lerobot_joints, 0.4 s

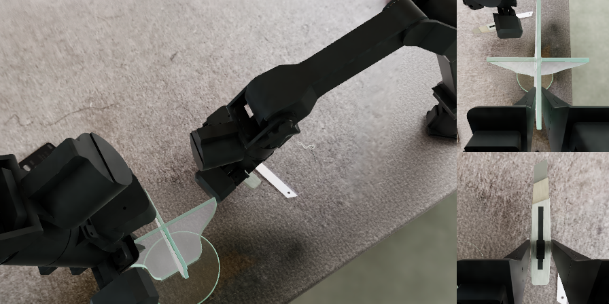R joints 32 126 99 -57 17 65, 116 -16 36, 31 6 -95, 27 -96 2, 24. L joints -27 65 64 -65 0 0, 7 198 188, 1 -42 -91, -100 -3 0, 3. Camera -185 172 664, 46 -26 -85, -49 -87 0
{"right_j1.pos": 31.7, "right_j2.pos": 125.7, "right_j3.pos": 99.0, "right_j4.pos": -56.8, "right_j5.pos": 16.8, "right_j6.pos": 64.7, "right_grip.pos": 28, "left_j1.pos": -26.9, "left_j2.pos": 64.5, "left_j3.pos": 64.2, "left_j4.pos": -65.0, "left_j5.pos": 0.0, "left_j6.pos": 0.0, "left_grip.pos": 4}

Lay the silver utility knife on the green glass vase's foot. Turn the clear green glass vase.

{"right_j1.pos": 34.5, "right_j2.pos": 122.2, "right_j3.pos": 93.6, "right_j4.pos": -54.0, "right_j5.pos": 16.3, "right_j6.pos": 60.3, "right_grip.pos": 0, "left_j1.pos": -30.5, "left_j2.pos": 64.6, "left_j3.pos": 64.1, "left_j4.pos": -64.9, "left_j5.pos": -3.8, "left_j6.pos": -9.0, "left_grip.pos": 0}
